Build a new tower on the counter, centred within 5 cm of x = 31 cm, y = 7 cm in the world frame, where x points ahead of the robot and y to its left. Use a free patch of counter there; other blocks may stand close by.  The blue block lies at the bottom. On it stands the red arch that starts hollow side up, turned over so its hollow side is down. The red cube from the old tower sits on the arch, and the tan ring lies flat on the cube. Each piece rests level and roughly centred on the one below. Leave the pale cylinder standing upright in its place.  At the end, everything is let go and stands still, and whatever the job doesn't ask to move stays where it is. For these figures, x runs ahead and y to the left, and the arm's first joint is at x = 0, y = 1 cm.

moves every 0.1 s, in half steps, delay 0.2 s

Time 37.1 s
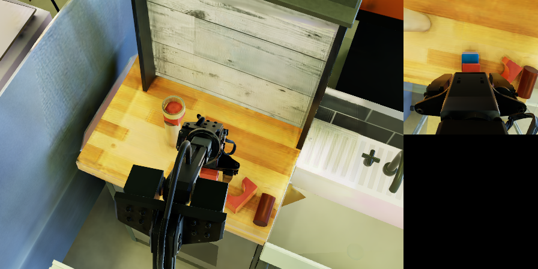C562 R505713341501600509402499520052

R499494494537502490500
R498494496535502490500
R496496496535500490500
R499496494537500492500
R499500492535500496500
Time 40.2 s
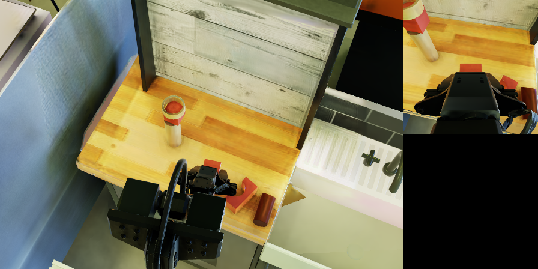C562 R505710341514569571402500520030

R497474508475500505490
R499474514472500503490
R497482514469498505490
R499486514469496509490
R495492512467496513490
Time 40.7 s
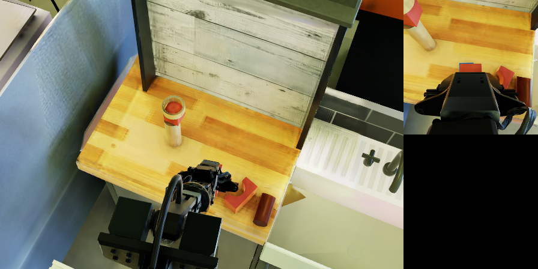C562 R506709339512585551402501522030

R495494512467500511490
R497498510463498506490
R497500510463498506490
R499502510463498506490
R499504508463498506490
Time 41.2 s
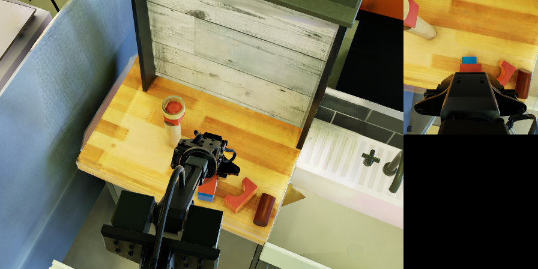C562 R505708340503598522402499520030

R499506508463498506490
R499508506461498506490
R499510506461498506490
R497512506461498506490
R497512506461500506490
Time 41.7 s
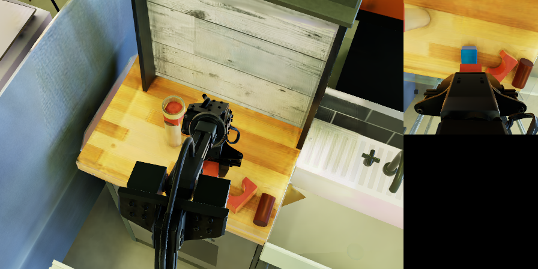C562 R505708341496599488402499520030

R497514508459498506490
R497514508461498506490
R497516506461498506490
R496516504463498506490
R495518506465498504490
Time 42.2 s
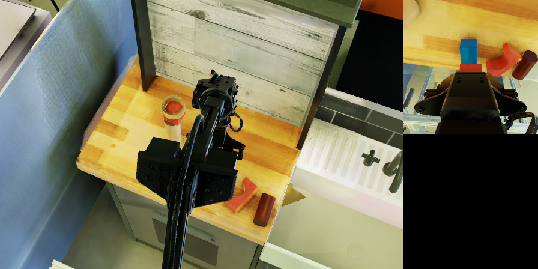C562 R505710342489588455402499521030

R498516504474498503490
R496516504480498502490
R496512502486498501490
R496512504490496501490
R496508504492496499490
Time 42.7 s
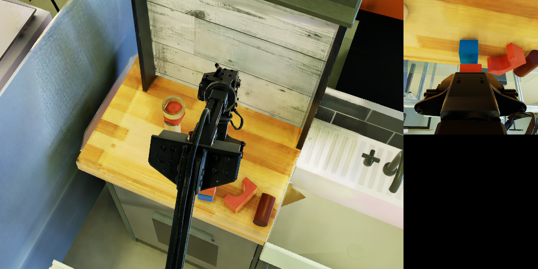C562 R505714342485575435402499521030

R496506504
R496508504496498500490
R496504504
R496500504
R496496504
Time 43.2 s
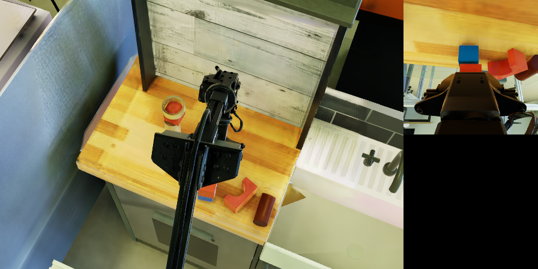C562 R505717342485571432402499521030

R496496504
R496496504
R496496504
R498496504
hold
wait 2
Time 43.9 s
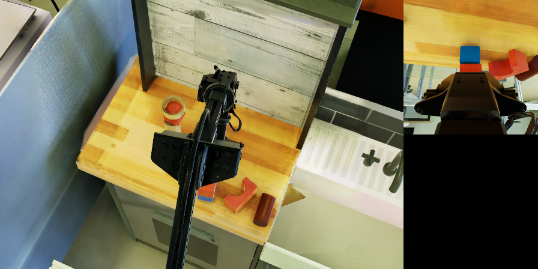C562 R505717343485571431402499520030

hold
R500500500500500500523
R500500500500500500523
R500500500500500500519
hold
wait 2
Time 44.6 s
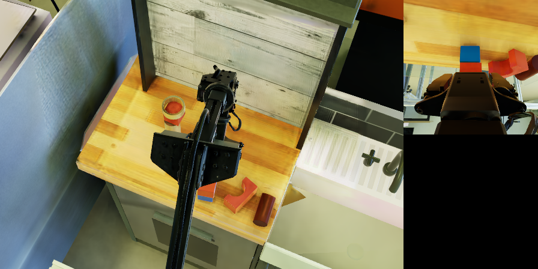C562 R505716343486571431402499520051

hold
R500478502
R501456506504500500500
R503424510
R503398512
R496390520512502497500
R490390523519504496500
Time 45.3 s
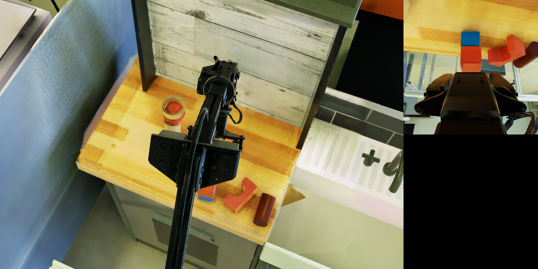C562 R505707343485570430402499520051

R479422530529508493500
R468454537537510492500
R464478538539508490500
R462488536539508490500
R464492536539508490500
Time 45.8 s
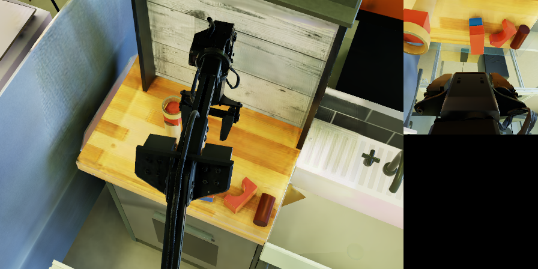C562 R502689350487583446404502527051

R462496532537510490500
R465496531537508490500
R465496531535506490500
R476496518521504492500
R478500514519502494500
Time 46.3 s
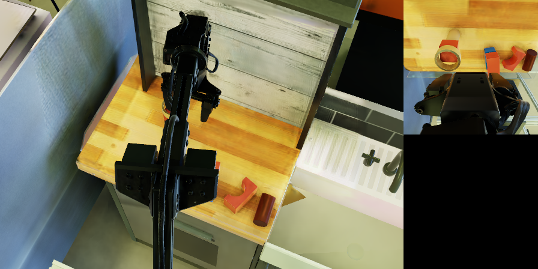C562 R494688359493597478407502537051

R480504518523504494500
R480502516521504494500
R485500509513502495500
R490508503
R496512504504500498500
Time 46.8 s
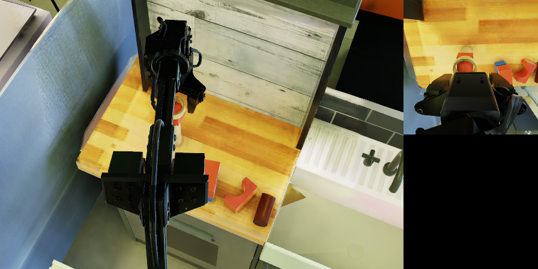C562 R490689364498600495409500541051

R498516502
R496518500
R496518502502500498500
R496516502
R496512500
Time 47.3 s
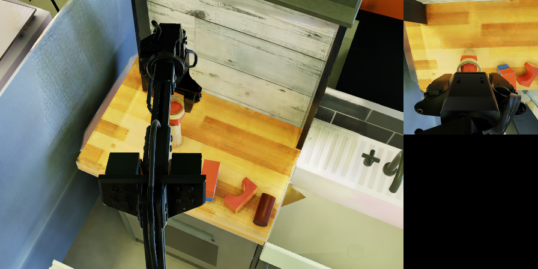C562 R489690365499600499409500542051

R498508498
R498506498
R500506498
R500504498
R500506498
hold
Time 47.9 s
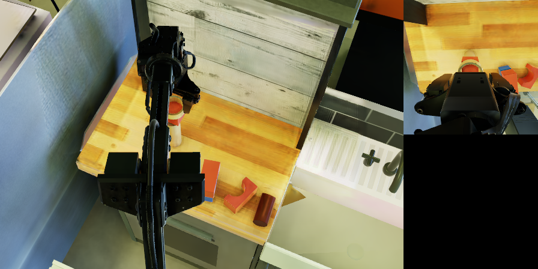C562 R488691365500600499409500542051

hold
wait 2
R498510502502502502500
R496518502
R498520500
R498518500
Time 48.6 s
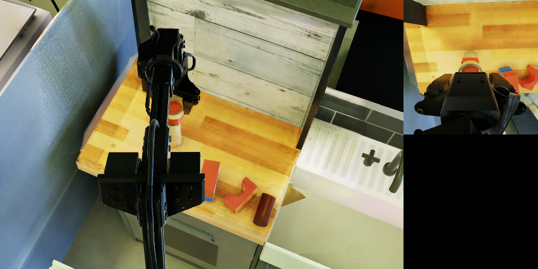C562 R488693365500600501409499542051

R498516500
R496514498
R496514498
R498514500
R498508500
